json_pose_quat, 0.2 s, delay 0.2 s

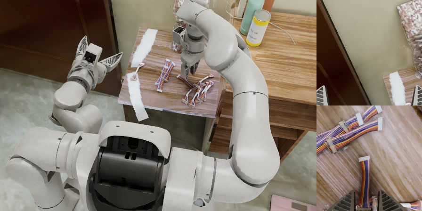R 594 -65 69, 2 1 -100, 80 -60 1, 32. L 467 232 313, 93 1 -37, -11 -95 -30, 119. Camera -240 -88 1174, 51 9 -85, 18 -98 0
{"right": {"position": [0.594, -0.065, 0.069], "rotation": [0.001, -0.894, -0.448, -0.010], "gripper": 0.032}, "left": {"position": [0.467, 0.232, 0.313], "rotation": [0.095, -0.816, 0.131, -0.555], "gripper": 0.119}}

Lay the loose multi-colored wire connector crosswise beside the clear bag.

{"right": {"position": [0.589, -0.069, 0.065], "rotation": [0.001, -0.896, -0.444, -0.004], "gripper": 0.033}}
